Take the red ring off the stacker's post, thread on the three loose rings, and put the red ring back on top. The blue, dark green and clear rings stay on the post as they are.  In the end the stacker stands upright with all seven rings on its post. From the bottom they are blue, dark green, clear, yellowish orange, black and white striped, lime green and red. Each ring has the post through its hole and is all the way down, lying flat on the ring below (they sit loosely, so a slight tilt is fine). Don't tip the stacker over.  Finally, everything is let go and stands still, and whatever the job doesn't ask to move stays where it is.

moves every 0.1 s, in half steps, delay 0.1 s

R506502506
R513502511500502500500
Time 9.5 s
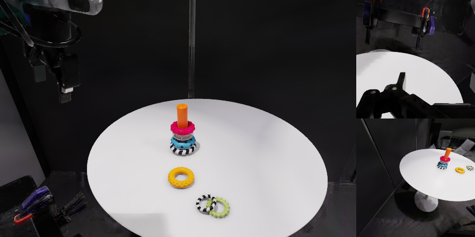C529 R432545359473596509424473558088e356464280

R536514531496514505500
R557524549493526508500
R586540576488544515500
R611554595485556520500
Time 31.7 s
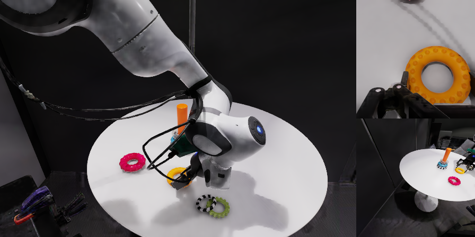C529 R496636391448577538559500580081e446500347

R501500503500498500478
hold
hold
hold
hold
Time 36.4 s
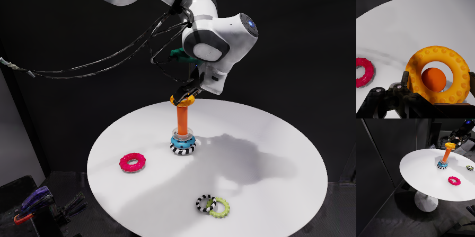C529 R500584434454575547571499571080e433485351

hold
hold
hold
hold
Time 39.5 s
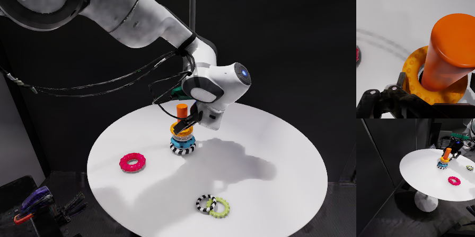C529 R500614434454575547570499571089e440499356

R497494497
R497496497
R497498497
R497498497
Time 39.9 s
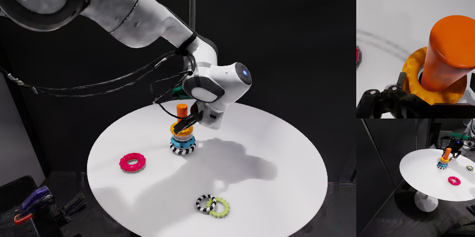C529 R500613434453575547570500571089e440499356

hold
hold
hold
hold
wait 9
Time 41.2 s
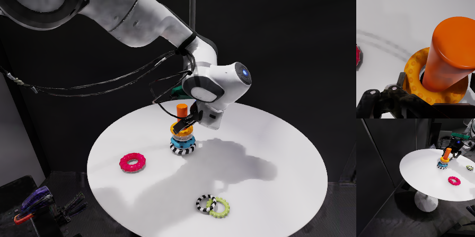C529 R500613434453575547570500571089e440499356

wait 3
R508496496
R512490489
R530474474
R543458462
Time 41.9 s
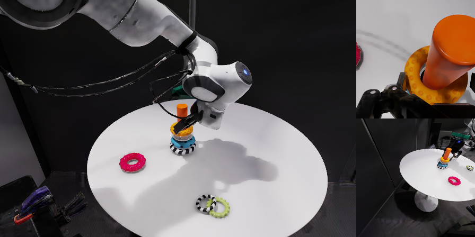C529 R501612433454575547571500571089e440498355

R557444444
R569436429
R565458404497490497489
R556484386494482492489
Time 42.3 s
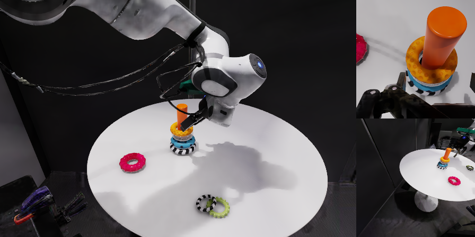C529 R508604425454575547572499570088e441496352

R542520366492472487491
R531546354491464484500
R524560345491462482500
R519566340491460482500
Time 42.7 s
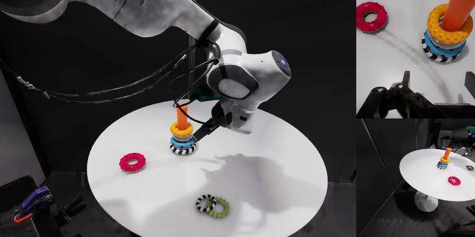C529 R515606402455580538562498578077e444495346

R519566341491460482500
R522566345492460480500
R524560362494464481500
R523556377493468483500
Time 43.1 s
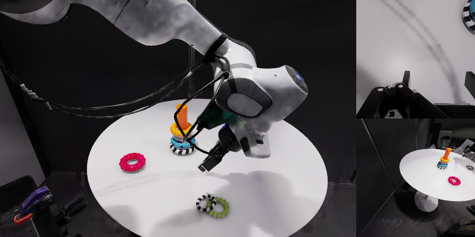C529 R517614378455585527547497588077e446495342

R522548400494472485500
R520544416494476485500
R518536441496480488500
R517530457495484490500
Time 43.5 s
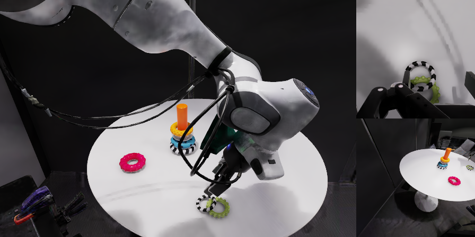C529 R519619365457588522539496592077e447495340

R515522475496488492500
R515518486496490494500
R514516490498492495500
R515514493498492495500
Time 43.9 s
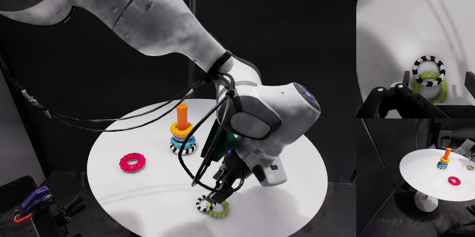C529 R519620363457588520537496593077e447495340

R515514493498492495500
R515514493498492495500
R512514496498494495500
R511512499
R508508503
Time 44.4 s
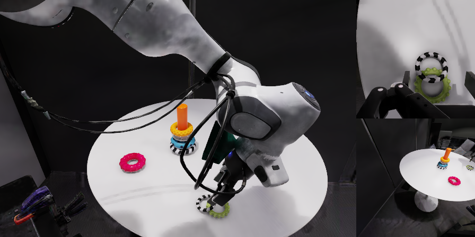C529 R520621361459589518534497594077e447495340

R505504504
R505500504
R504498501
hold
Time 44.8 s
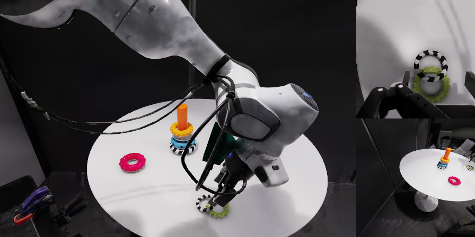C529 R521622362459590518533497594077e447496340

hold
hold
hold
hold
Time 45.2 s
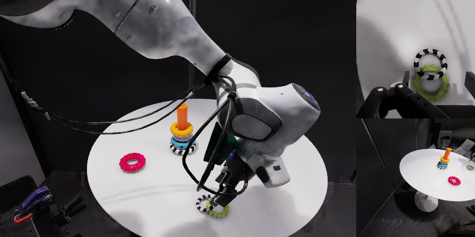C529 R521622362459590518533496594077e448496340

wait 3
R491506501
R486514504
R477526507
R470536507497500501500
R470542507
R475542506
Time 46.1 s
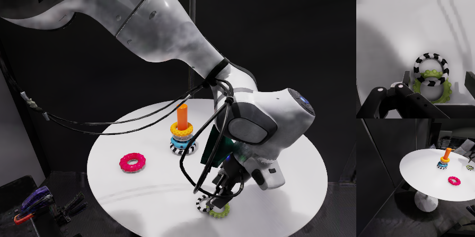C529 R518625362458589518533497594077e448497340

R479540506
R484538505
R488532504
R490528505
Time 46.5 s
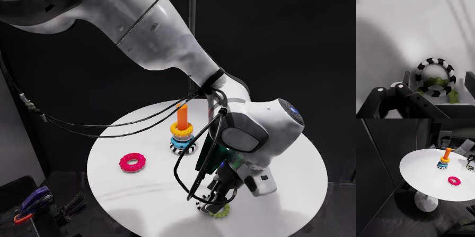C529 R516631363457589516533498595077e448499341

R492522504
R494516504
R496510505
R498504506
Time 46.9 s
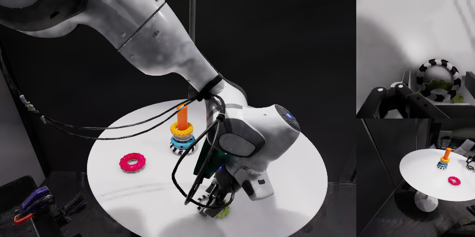C529 R515634363457589516532499595077e449500342

R498502506
R498502506
R496502505
R495500502
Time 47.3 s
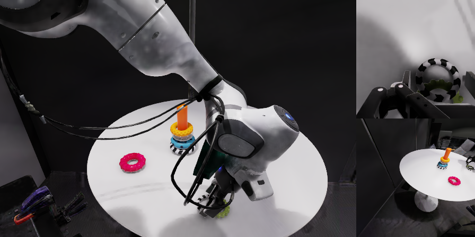C529 R515635364458589516533498594077e449500342

R496498499
R499494497
R499492497
R501492498
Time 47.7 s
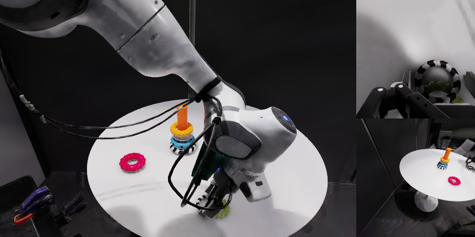C529 R515635364458589517533498594077e449500342

R498494499
R498496499
hold
hold
